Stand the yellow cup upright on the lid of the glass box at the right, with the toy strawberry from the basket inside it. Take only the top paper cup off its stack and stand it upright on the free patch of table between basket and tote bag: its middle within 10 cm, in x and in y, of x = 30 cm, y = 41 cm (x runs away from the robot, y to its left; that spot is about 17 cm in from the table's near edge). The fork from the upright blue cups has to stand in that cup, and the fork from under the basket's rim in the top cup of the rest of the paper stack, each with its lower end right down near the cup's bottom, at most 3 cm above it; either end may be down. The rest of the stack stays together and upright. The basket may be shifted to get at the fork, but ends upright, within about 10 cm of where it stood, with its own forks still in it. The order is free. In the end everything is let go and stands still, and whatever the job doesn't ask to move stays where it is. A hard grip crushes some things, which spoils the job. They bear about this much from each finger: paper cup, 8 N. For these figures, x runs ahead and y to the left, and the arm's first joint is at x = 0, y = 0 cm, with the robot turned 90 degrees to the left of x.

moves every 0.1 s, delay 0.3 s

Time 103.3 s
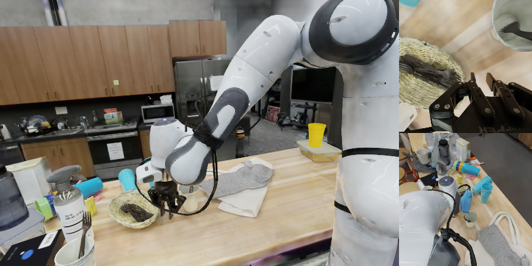C515 R463607381488599510592515465031e567481347

R501498498
R502498498
R502498498
R502498499
R502498500
R502498500
R502498500
R502499500
R502499500
R502500500
R502500499
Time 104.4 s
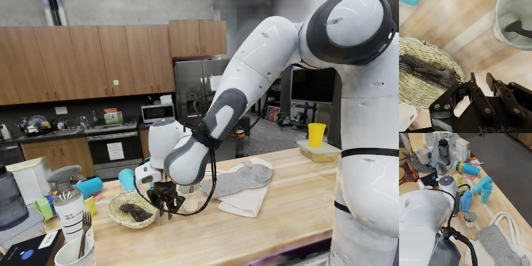C515 R463607381488599510592515465031e566481347

R502501499
R502501499
R502501499
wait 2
R507497497
R514494494
R521479491
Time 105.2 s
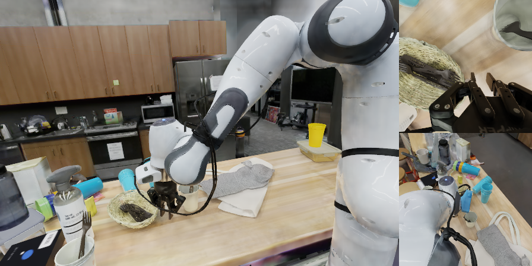C515 R463607380488599510592515465031e567481347

R527465489
R525456489
R522452490
R516461492
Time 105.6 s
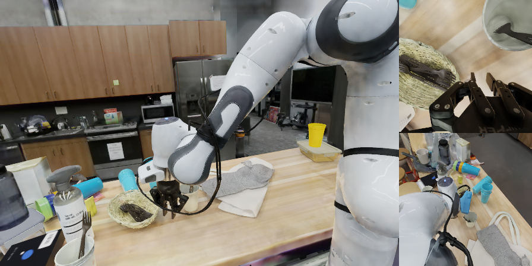C515 R468604379488599511592515464031e572479343

R511471492498498501500
R506485493498497501500
R502495494497497500500
R500500495497497500500
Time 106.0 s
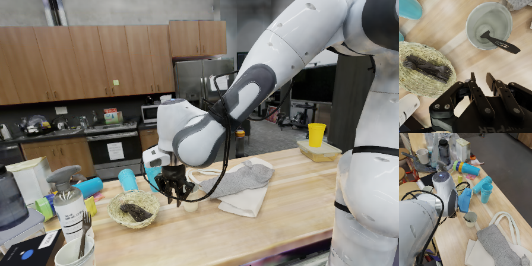C515 R473592378488599512592516463031e582477337

R498502495497498500500
R497501495497498500500
R496501496497498501500
R496501496
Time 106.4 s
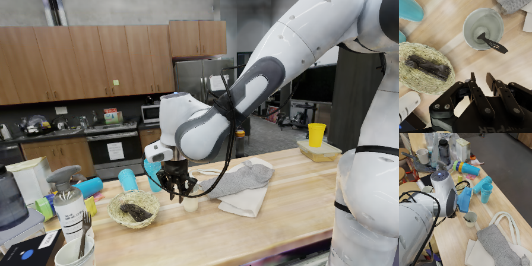C515 R475589378488598513592516464031e585476335

R497500498
R497500500
R498500501
R498500501
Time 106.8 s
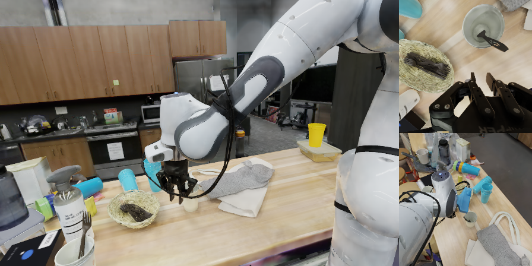C515 R474589376488599510592515465031e585476335

R498501501
R498501500
R498501500
R498501500
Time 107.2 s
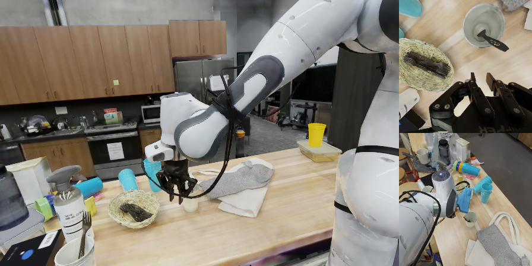C515 R474589376487599510592515465031e585476335

R498501501
R498500501
R498500501
R498500501
R498500501
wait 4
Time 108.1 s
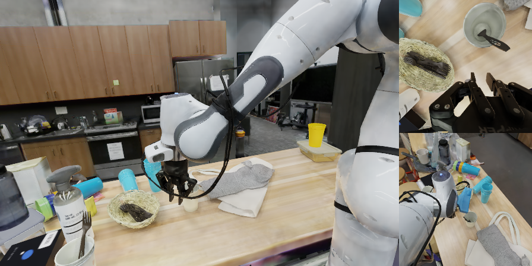C515 R474590376487599510592515465031e585476336

hold
hold
hold
hold
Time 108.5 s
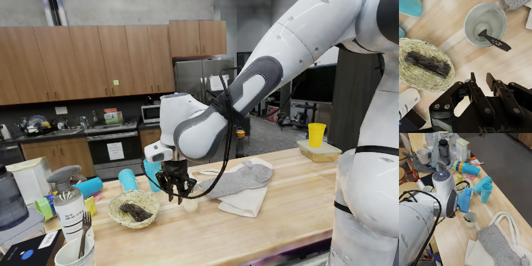C515 R474590376487599510592516465031e585476336

hold
hold
hold
hold
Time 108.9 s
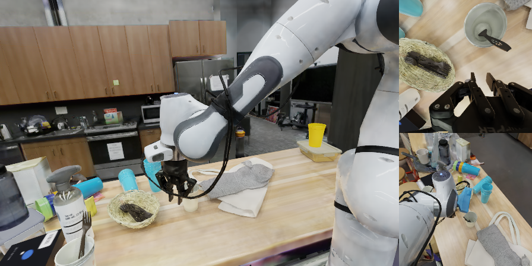C515 R474590376487599510592516465031e585476336

hold
hold
hold
hold
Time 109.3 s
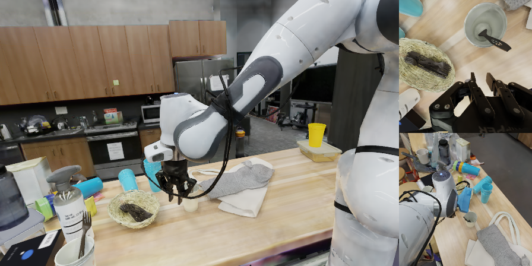C515 R474590376487599510592516465031e585476336

done
